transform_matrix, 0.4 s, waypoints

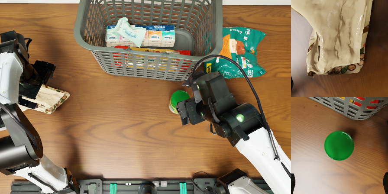R 252 -135 185, 46 17 -87, 37 -93 1, 93. L 318 353 113, -1 0 -100, 94 -33 -1, 107. Camera 19 32 902, 33 -3 -94, -1 -100 3
right matrix: 0.810 0.365 0.458 0.252 0.322 -0.931 0.173 -0.135 0.490 0.007 -0.872 0.185; gripper: 0.093
left matrix: 0.327 0.945 -0.011 0.318 0.945 -0.328 -0.001 0.353 -0.004 -0.010 -1.000 0.113; gripper: 0.107

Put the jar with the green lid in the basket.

right matrix: 0.816 0.409 0.410 0.252 0.364 -0.913 0.186 -0.138 0.450 -0.003 -0.893 0.136; gripper: 0.094
left matrix: 0.328 0.945 -0.010 0.318 0.945 -0.328 -0.001 0.353 -0.004 -0.009 -1.000 0.113; gripper: 0.108
